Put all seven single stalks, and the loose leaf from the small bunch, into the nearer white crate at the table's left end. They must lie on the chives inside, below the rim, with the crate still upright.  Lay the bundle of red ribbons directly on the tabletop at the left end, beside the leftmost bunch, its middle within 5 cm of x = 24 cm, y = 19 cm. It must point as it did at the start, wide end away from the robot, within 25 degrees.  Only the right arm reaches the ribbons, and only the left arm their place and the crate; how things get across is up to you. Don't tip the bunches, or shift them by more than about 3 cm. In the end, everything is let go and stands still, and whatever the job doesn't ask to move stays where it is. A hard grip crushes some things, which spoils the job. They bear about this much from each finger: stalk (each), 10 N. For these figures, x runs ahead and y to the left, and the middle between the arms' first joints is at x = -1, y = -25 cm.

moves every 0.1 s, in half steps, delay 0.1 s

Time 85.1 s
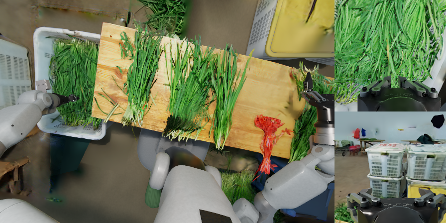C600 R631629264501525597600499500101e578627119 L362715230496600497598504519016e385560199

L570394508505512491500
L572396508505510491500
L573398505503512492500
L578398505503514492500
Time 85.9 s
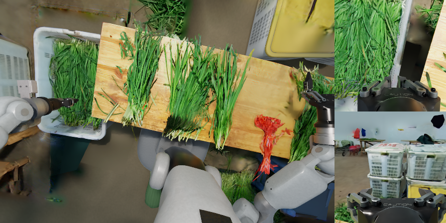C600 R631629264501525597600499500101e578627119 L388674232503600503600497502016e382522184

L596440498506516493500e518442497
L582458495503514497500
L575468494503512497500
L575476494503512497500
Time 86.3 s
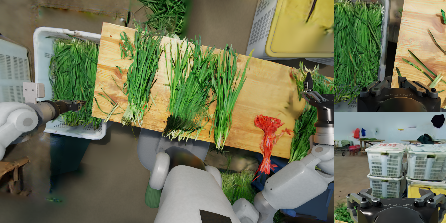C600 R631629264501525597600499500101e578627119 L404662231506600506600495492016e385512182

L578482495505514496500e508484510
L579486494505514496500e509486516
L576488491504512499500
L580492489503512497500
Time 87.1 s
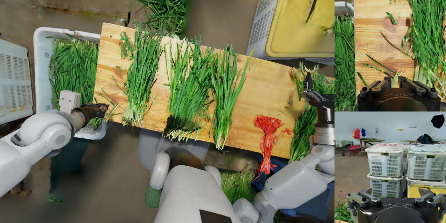C600 R631629264501525597600499500101e578627119 L432658227509599510596494474016e385512184

L583498492503512497500e495532526
L580502489503512497500
L581504487502512495500
L577508488503512497500
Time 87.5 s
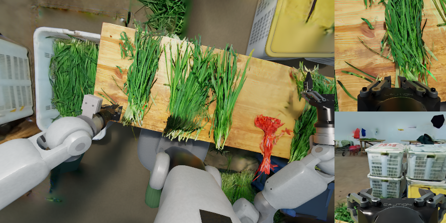C600 R631629264501525597600499500101e578627119 L447658226511599512594494466016e384520189

L577510488505512496500
L575508487503512497500
L548504491501508497500
L541506494501506497500
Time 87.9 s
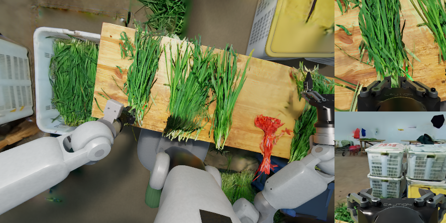C600 R631629264501525597600499500101e578627119 L460660224513598513591493459016e382534192

L535510497
L538508493501504497500
L530506494501504497500
L524506495
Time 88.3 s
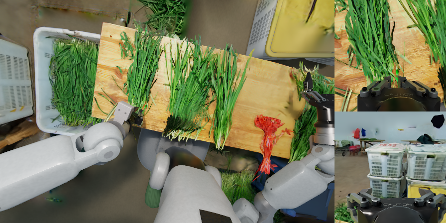C600 R631629264501525597600499500101e578627119 L467662223514598514590493456016e382542194

L520504496500504500500
L518504497
L519504499501502497500
L517502500
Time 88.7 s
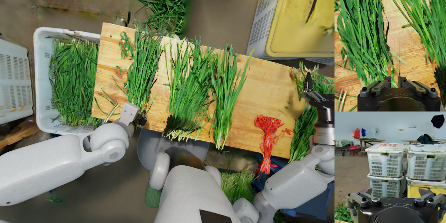C600 R631629264501525597600499500101e578627119 L470663222514598514589494454016e382548195

L514504498500502500500
L509502496
L506500500
hold
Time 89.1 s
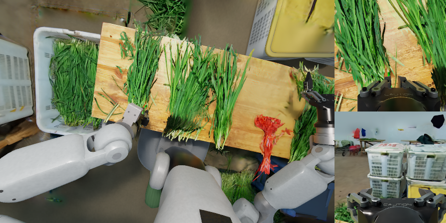C600 R631629264501525597600499500101e578627119 L472663222515598514588494453016e383551196

hold
L512522504503500501500
L521540504
L517536500501498502500
L506532504
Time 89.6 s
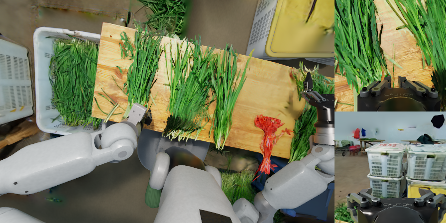C600 R631629264501525597600499500101e578627119 L475668222514598516588495453016e384558196

L505532502
L502532499
L502524499
L503520501
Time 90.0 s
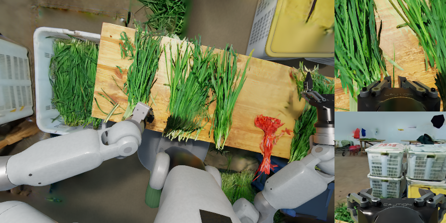C600 R631629264501525597600499500101e578627119 L476673223513598516588496454016e385564197

L501512502
L500512500
L499514498
L499516498
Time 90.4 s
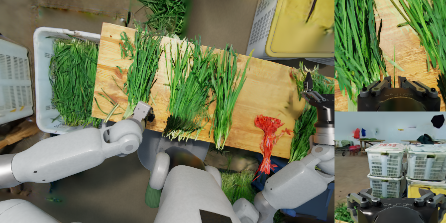C600 R631629264501525597600499500101e578627119 L476676223513598516588496454016e386566197

L499514498e504502511
L500512500e505500513
L500508500
L498504501
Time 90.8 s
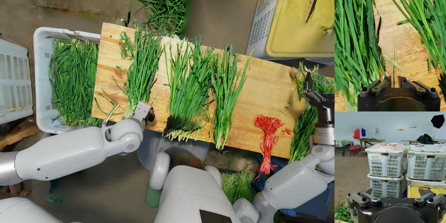C600 R631629264501525597600499500101e578627119 L476678223513598516589496454016e386566198

hold
hold
L501500502502500499489
L501500502502500499489
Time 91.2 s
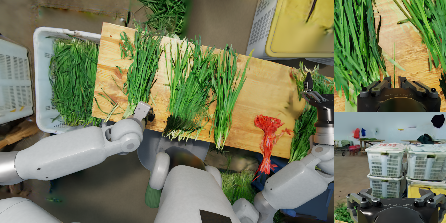C600 R631629264501525597600499500101e578627119 L476678223513598516589496454014e386566198

L499502498500500500494
hold
hold
hold
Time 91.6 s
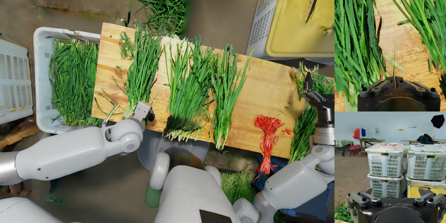C600 R631629264501525597600499500101e578627119 L476678223513598517589496454004e386566198

L510492492
L517484484
L532476477
L535472475
L539438474
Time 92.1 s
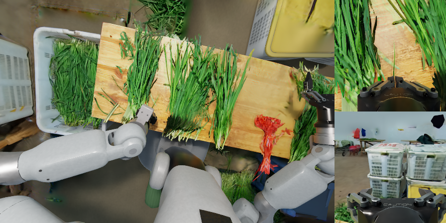C600 R631629264501525597600499500101e578627119 L479675220512598517589497454004e387568199

L536406477
L527430491
L513474499
L501496502
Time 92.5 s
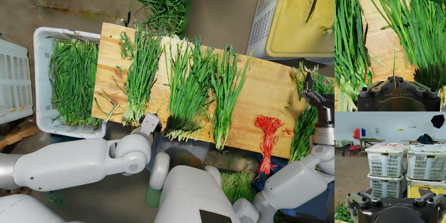C600 R631629264501525597600499500101e578627119 L484663216513598516589496454004e387567199

L501498502
L501498502
L501498504
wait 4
L476490516
L452482530499496498500
L437480541500494500500
L436484539500494500500
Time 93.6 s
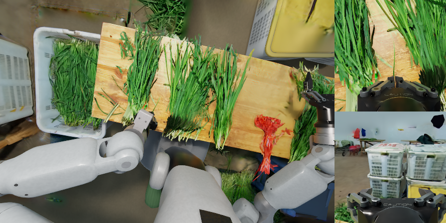C600 R631629264501525597600499500101e578627119 L479661219515598516589494455004e384558198

L431486538500494500500
L431488537499494503500
L429492537499494503500
L428494535500494500500
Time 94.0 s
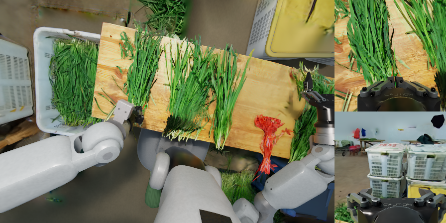C600 R631629264501525597600499500101e578627119 L467658226515598515590493458004e382539193

L425494534501494502500
L427498532501494502500
L424500531501494502500
L423500529501492502500
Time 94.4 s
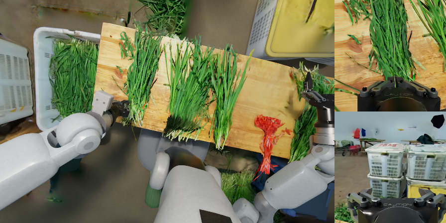C600 R631629264501525597600499500101e578627119 L454656232515598516592492461004e382526189

L423502529501494502500
L422504527501494504500e513454501
L422506527500492504500e515458505
L424506526499494503500
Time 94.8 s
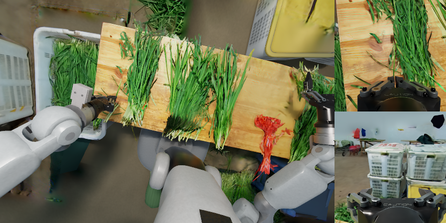C600 R631629264501525597600499500101e578627119 L440657237514598517593493464004e384517187

L422506525501494502500
L418508522501494504500
L421512519500494504500
L420514521500494504500
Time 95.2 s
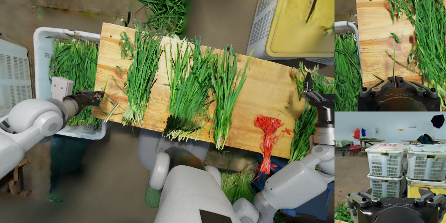C600 R631629264501525597600499500101e578627119 L426658242513598517594494468004e386513187

L422514521501494504500e507490512
L423520518501492502500e504496516
L423524518500494504500
L426528519501494504500
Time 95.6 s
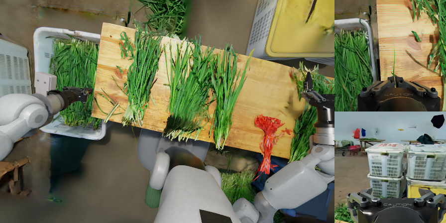C600 R631629264501525597600499500101e578627119 L413661246511598518596495471004e386512189

L432538512501494502500
L433544510499494503500
L437546510500494504500
L440550511501494504500
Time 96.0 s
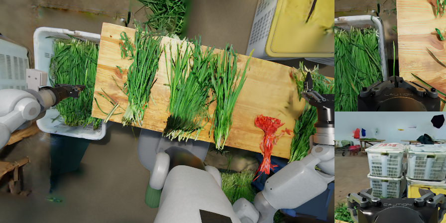C600 R631629264501525597600499500101e578627119 L400669249509598519597496475004e385518191

L445556507501494502500
L446556505499494503500
L450558505500496504500
L452562504501496504500
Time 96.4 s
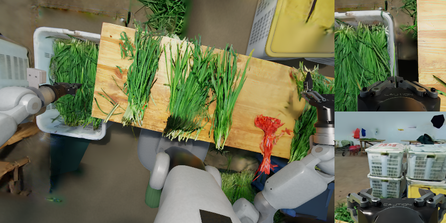C600 R631629264501525597600499500101e578627119 L391680251507598519598497478004e383528193

L455562501501494502500
L457562500500494504500
L460566501
L465566499501496502500
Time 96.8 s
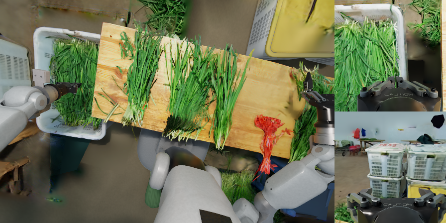C600 R631629264501525597600499500101e578627119 L384692251505598520598499481004e382540194

L462566498
L464568497500496504500
L466568496500496504500
L471568497
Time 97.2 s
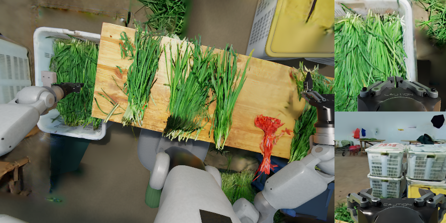C600 R631629264501525597600499500101e578627119 L379706251503598520599500483004e383554195

L470568499501496504500
L471568499500496504500
L473568498500496504500
L473568498
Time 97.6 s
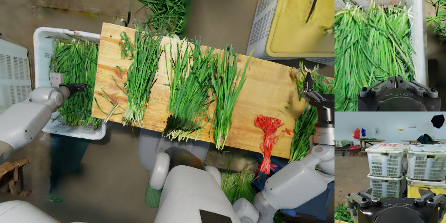C600 R631629264501525597600499500101e578627119 L375720251502598520599502485004e386568195

L477564496
L480540497501498504500e519546493
L480530499e516538491
L484530498
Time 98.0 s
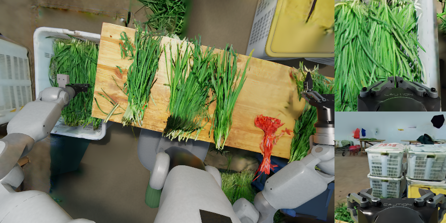C600 R631629264501525597600499500101e578627119 L373731251500598521599503486004e390579195

L490532496500496500500
L487524499
L487520499
L489516500
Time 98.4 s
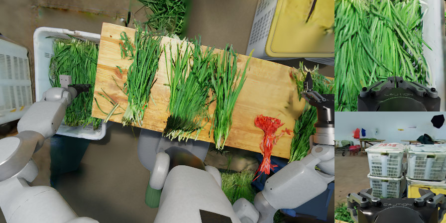C600 R631629264501525597600499500101e578627119 L372737250500598521599503488004e394586195

L490514497
L492514497499500503500
L492514497
L495514498
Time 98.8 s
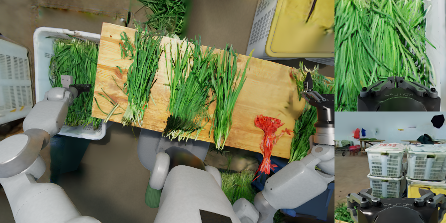C600 R631629264501525597600499500101e578627119 L371740250499598521599503488004e396590195

L492508497
L493502499
L494498500
hold
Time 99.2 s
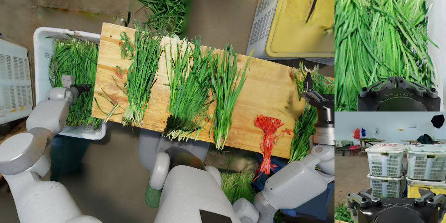C600 R631629264501525597600499500101e578627119 L370741250499598521599504488004e398592196

hold
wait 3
L498496501501500502512
L498494501501500502512
L513454499499496498509
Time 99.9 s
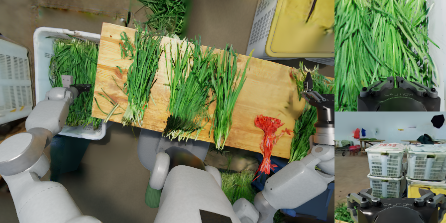C600 R631629264501525597600499500101e578627119 L370741250498598521599505488010e396589196

L524412501497490497500
L533388506499490496500
L553390502498492494500
L552392496496490495500
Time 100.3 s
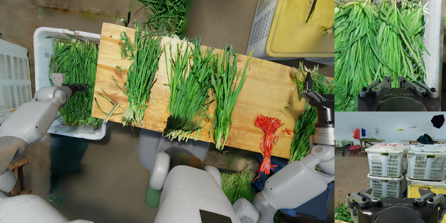C600 R631629264501525597600499500101e578627119 L371723251497598520600504495015e387572194

L550388501498490494500
L549390498498490494500
L547390494496488495500
L550392491496486495500
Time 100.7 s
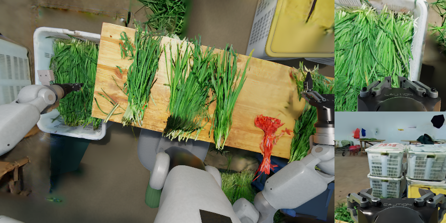C600 R631629264501525597600499500101e578627119 L379700251498598518600502505015e382549194

L552392490497484497500
L555396486497480497500
L561396486499478496500
L568412477499472498500
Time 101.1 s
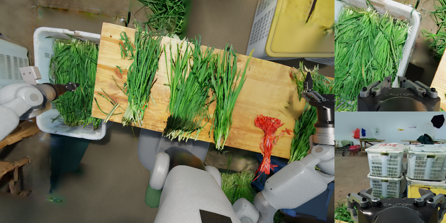C600 R631629264501525597600499500101e578627119 L387678250497599516598500520015e384527194

L573424468499468498500e525418497
L579460460501466497500e517450500
L573484462503466501500
L576500452500466500500
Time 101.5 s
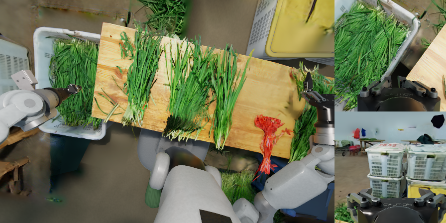C600 R631629264501525597600499500101e578627119 L399666246492598517590499544015e387514193

L575500455503466501500
L550502469500480500500
L546502471499484498500
L537500474503478503500
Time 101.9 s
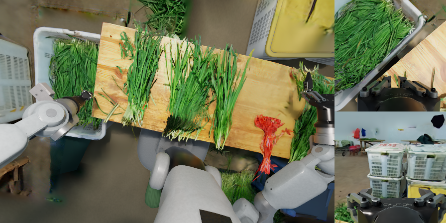C600 R631629264501525597600499500101e578627119 L410666239488598517579499561015e386516193

L550500469501478502500e487532490
L534500478499488498500e489524489
L527500482500492500500
L520500481501488502500
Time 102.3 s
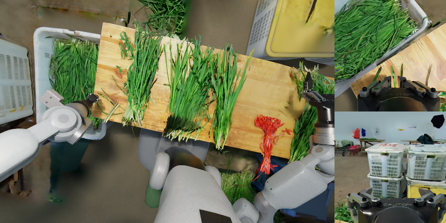C600 R631629264501525597600499500101e578627119 L416665236484597517571499571015e384520191

L529500482500490500500
L520500485500492500500
L520500485500492500500
L518498486500492500500
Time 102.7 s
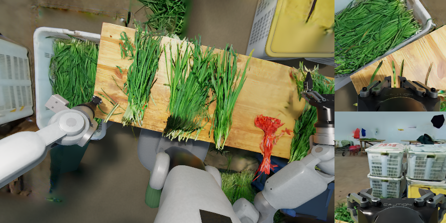C600 R631629264501525597600499500101e578627119 L419665233481597517565500576015e383523191

L520498485500494500500
L517498489501494502500e493524492
L514500492e494520491
L510502492
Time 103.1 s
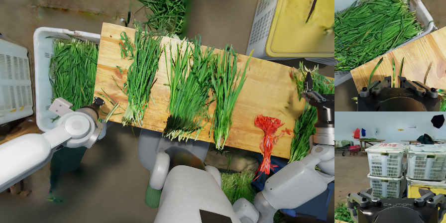C600 R631629264501525597600499500101e578627119 L421665232479596517561499579015e383526191

L504500494
L504500494
L504500494
L503500497
hold
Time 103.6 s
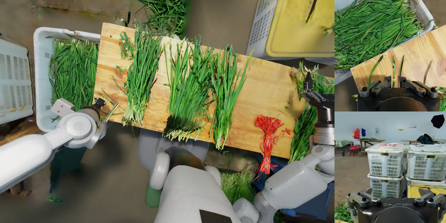C600 R631629264501525597600499500101e578627119 L422665231479596516561500579015e382527191

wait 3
L496524506
L493544509
L490538508
L491530504
L493530503
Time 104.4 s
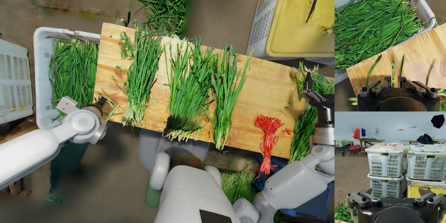C600 R631629264501525597600499500101e578627119 L422671232480597516562499579015e382533192

L494530500
L494524502
L494520502
L494512502
